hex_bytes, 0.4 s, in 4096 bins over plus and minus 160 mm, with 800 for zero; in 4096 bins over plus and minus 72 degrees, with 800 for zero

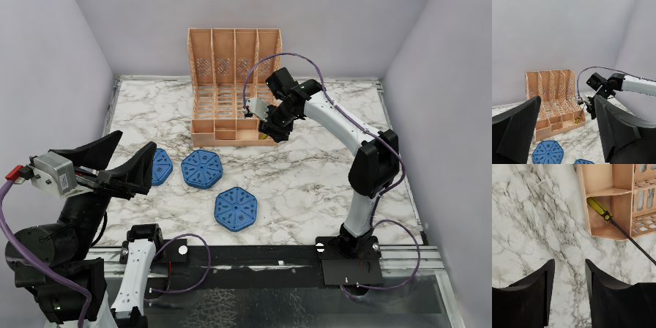R 127 806 561, -33 93 18, 16 -14 98, 36. L -182 434 277, 34 -36 87, 90 -16 -42, 70. Camera 967, 3 88 48, 100 -3 0

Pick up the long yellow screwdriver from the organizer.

754B9084F80367149C95C80080080080080080032C
